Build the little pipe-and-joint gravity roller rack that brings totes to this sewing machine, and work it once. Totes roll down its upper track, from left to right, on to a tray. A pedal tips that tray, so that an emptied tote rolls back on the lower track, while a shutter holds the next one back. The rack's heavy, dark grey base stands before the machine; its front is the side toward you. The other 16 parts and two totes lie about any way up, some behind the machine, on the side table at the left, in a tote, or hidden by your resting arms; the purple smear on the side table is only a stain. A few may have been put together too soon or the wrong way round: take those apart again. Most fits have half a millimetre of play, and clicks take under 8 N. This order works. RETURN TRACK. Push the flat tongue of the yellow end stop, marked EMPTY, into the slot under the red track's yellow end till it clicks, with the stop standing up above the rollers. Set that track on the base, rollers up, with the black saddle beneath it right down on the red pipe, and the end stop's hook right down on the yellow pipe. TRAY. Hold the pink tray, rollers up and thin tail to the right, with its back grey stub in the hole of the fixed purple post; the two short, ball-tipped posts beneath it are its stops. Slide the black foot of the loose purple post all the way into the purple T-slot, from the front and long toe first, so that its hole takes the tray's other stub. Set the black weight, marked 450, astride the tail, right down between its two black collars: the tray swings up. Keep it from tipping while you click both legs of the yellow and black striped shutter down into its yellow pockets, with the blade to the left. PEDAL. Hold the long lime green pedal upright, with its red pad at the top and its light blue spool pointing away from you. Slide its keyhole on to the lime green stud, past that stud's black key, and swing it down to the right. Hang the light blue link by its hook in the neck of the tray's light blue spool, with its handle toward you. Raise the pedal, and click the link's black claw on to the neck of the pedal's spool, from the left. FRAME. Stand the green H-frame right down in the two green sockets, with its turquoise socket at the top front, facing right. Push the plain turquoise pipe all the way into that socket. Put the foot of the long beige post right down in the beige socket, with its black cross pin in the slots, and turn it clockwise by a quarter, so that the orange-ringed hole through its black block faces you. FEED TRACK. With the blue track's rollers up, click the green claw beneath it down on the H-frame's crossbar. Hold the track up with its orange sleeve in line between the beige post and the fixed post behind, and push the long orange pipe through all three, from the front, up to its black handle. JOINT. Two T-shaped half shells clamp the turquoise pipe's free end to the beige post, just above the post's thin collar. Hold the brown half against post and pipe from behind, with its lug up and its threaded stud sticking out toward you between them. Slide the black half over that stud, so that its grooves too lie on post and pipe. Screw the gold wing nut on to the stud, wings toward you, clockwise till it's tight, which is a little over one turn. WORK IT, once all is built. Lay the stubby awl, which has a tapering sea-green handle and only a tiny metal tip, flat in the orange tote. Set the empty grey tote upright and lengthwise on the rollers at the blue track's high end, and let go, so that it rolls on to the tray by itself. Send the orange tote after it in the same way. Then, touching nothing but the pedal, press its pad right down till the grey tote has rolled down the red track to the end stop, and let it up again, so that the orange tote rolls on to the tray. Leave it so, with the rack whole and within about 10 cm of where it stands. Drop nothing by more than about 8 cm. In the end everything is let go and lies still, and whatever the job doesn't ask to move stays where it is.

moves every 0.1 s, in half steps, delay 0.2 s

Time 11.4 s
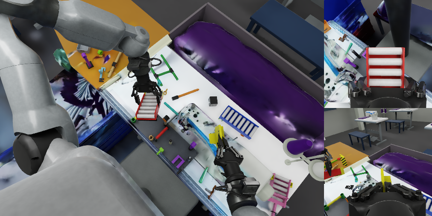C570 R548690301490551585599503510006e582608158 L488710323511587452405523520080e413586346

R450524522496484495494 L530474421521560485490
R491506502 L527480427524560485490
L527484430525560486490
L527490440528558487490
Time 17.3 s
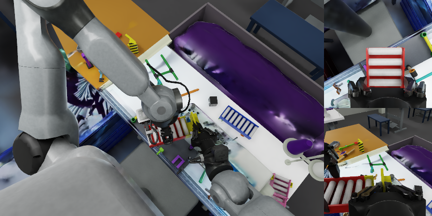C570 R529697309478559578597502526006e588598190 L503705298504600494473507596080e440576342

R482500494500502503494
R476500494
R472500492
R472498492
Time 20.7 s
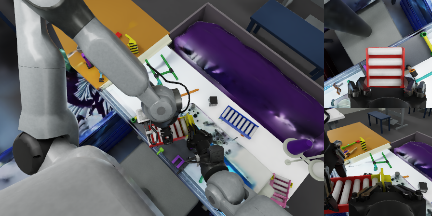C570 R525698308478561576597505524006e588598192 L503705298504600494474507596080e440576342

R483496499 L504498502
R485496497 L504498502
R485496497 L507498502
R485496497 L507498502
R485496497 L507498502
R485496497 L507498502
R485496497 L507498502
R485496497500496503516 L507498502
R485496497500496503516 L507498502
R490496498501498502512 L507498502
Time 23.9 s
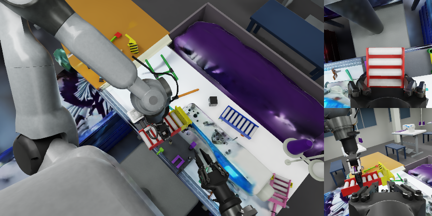C570 R533689268467523591594517530022e532647117 L496701300510599488431516571080e426575342

R524636374471544491500 L494518508487440506490
R515616403460534481500 L498530510485440510490
R505616422460522484500 L493552516485440513490
R502624435461514488500 L488568523483442514490e507554533
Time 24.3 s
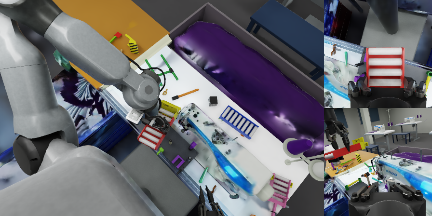C570 R538713246493540591599511503022e498646109 L494704301512598485409517537080e421579343

R505630448460508490500 L468590533482442518490e500566537
R508632457459506493500 L455604543484444519490
R506574479478504495500e534518500 L444610551490446522490
R503520497e520502499 L439610552494446521490
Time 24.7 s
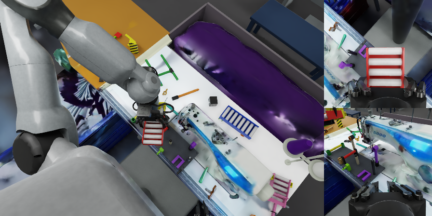C570 R539740234503565576600502494022e493643108 L489721307508597477400507495080e422590349

R500504497 L458602549500442516490
R500506497 L475596542503438516490
R502506496 L508578530505446506490
R503506497 L535564523507456499490e519558516
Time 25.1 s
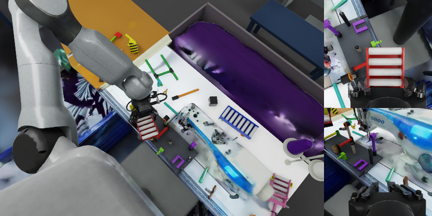C570 R539742234504567574600501494022e496644108 L480742316505597478412494453080e422603354

R503504497 L538544510505470496490
L532534507506482495490
L528526505506486495490
L528524502503488495490e537506503
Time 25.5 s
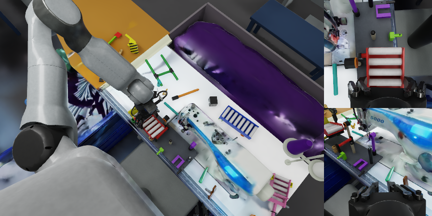C570 R539742234504567574600501494022e497644108 L487754320512598485427498432080e426613357

L518512503502494496490e533494501
L503504503
hold
hold
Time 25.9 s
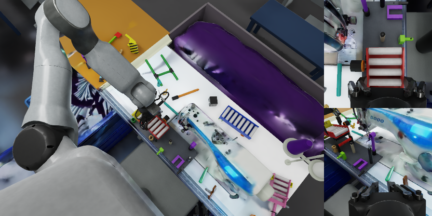C570 R539743234504567574600501494022e497644108 L489756320514598486430500429080e429615357

hold
L503506500
L504510502
L503510503
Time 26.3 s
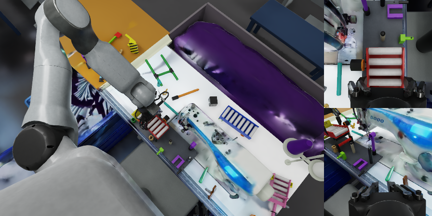C570 R539743234504567574600501494022e497644108 L490756320515598487430501429080e430615357

L505510503e528490499
L507512502e533488498
L502510506
L500512506
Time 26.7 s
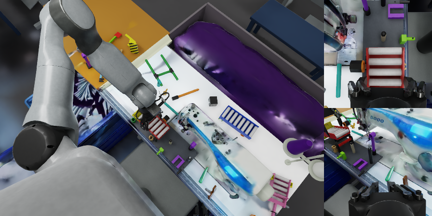C570 R539743234504567574600501494022e497644108 L490759320515598486430501429080e433615357

L500514503
L500512500e523496499
L501512502e524494498
L500512503
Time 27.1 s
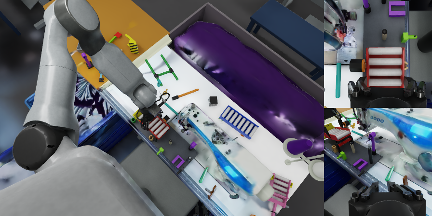C570 R539743234504567574600501494022e497644108 L491761320515598486430501429080e436615357

L498512504
L500512503
L501514502
L501512502e520498499
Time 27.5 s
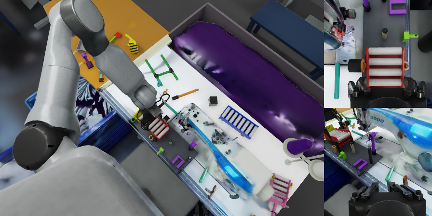C570 R539743234504567574600501494022e497644108 L490763321515598486430500429080e439616357

L503512500e520498499
L500512500
L500510500
L501506502
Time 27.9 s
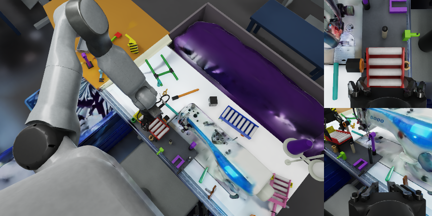C570 R539743234504567574600501494022e497644108 L490766321515598486430501429080e441616357

hold
hold
L500500500
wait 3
L500500500500500500514
L500500500500500500510
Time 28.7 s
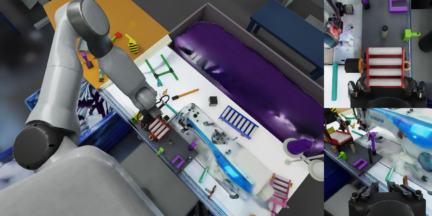C570 R539743234504567574600501494022e497644108 L490766321515598486430501429080e442617357

L500500500500500500509
hold
hold
hold
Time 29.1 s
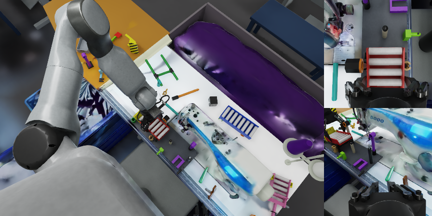C570 R539743234504567574600501494022e498644108 L491766321515598486430501429088e442617357

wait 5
Re527486495
Re553474491
R493502498e569466491
R496502498e574464494
Re580464498
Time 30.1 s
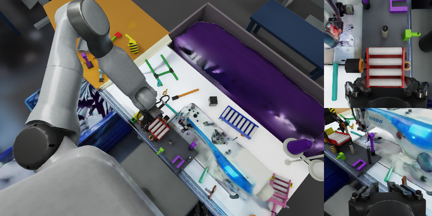C570 R540742234505567574600501493022e504641107 L490766321515598486430501429088e442617357

Re585462501
Re589460505
Re593460510
Re594462514
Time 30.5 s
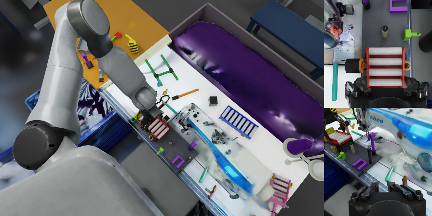C570 R539742234504567574600501494022e515635107 L490766321515598486430501429088e442617357

Re595462519
Re596464523
Re594466527
Re594468533
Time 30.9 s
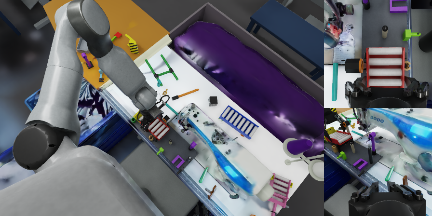C570 R539742234504567574600501494022e530629110 L490766321515598486430501429088e442617357

Re592470537
Re590472541
R497502503
R495502504
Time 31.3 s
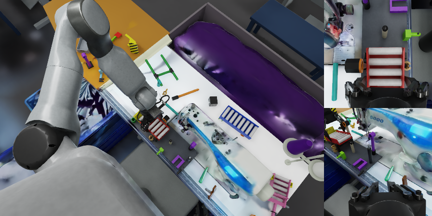C570 R540742234504567574600500494022e540625113 L490766321515598486430501429088e442617357

R503498503
hold
hold
hold
